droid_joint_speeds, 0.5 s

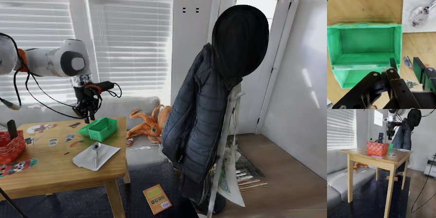R joints 4 19 -10 -83 3 103 -77, 664 -51 116, -1 0 -100, -95 32 1, 30. Camera 0 -419 463, 92 2 -39, 3 -100 1

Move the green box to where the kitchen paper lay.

[0.00, 0.03, 0.00, -0.14, 0.00, 0.15, 0.02, 0.65]
